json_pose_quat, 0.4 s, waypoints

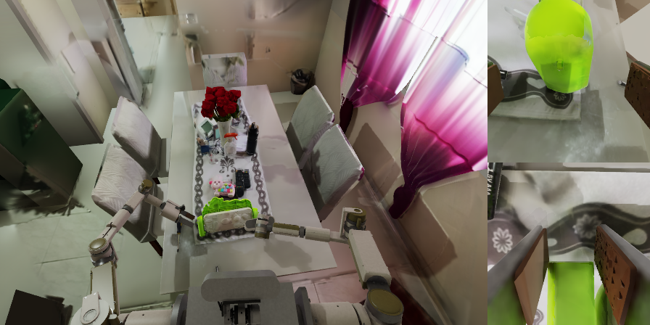R 505 -98 35, 28 3 -96, -13 99 -1, 31. L 530 261 92, -28 -81 -51, -77 -13 62, 84. Camera -73 -2 1302, 64 -2 -77, -4 -100 0
{"right": {"position": [0.505, -0.098, 0.035], "rotation": [0.143, -0.066, 0.987, 0.005], "gripper": 0.031}, "left": {"position": [0.530, 0.261, 0.092], "rotation": [0.483, 0.743, -0.450, 0.104], "gripper": 0.084}}

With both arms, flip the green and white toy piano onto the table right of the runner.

{"right": {"position": [0.504, -0.096, 0.035], "rotation": [0.144, -0.067, 0.987, 0.007], "gripper": 0.005}, "left": {"position": [0.519, 0.220, 0.065], "rotation": [0.484, 0.741, -0.454, 0.102]}}
